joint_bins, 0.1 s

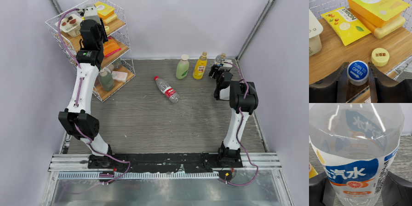R joints -6 127 61 65 1 0, 573 -362 102, 99 -11 -1, -11 -99 -1, 58. L joints -5 96 108 -17 -17 -2, 511 313 442, 97 21 -9, 21 -98 1, 29. Camera -180 43 959, 50 1 -87, 0 -100 -1

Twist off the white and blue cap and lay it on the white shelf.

128 133 129 131 128 128 51 128 128 127 128 128 128 0
